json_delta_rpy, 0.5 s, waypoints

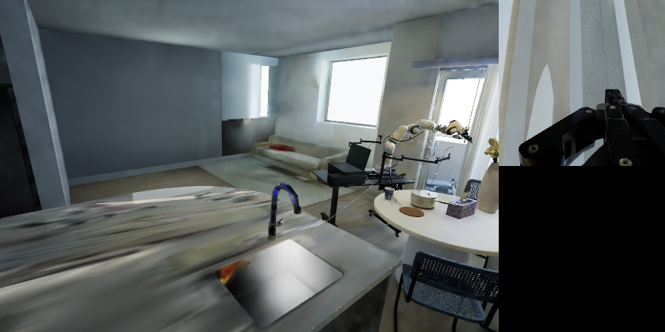R 356 795 472, 28 65 -70, -92 39 1, 2. Camera 2822 -2264 1034, -95 15 -28, 16 99 0

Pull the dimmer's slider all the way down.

{"arm": {"position": {"x": -44.1, "y": -37.4, "z": -3.0}, "rotation": {"roll": -0.3, "pitch": 0.1, "yaw": -0.2}, "grip": 0.46}}
